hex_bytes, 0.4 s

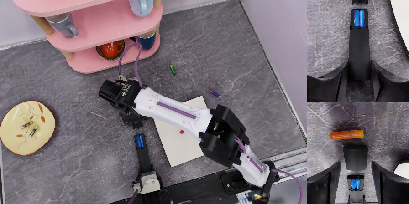R -59 727 137, -3 99 10, 98 1 22, 54. L -21 727 -38, -20 37 91, 98 -1 22, 38. Camera 746, 1 96 28, 100 -1 0

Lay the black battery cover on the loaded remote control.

8007F77F88008008005DD800800800800800800FFF
